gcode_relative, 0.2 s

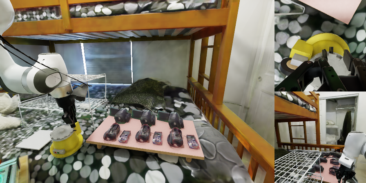R 320 210 162, 13 12 -98, -43 -89 -17, 34. Camera 217 -471 509, 57 77 -30, 80 -60 -2

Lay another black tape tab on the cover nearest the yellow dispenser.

G91 G1 X0.5 Y-0.1 Z-2.2 A0.1 B-0.1 C-0.1 S34.0
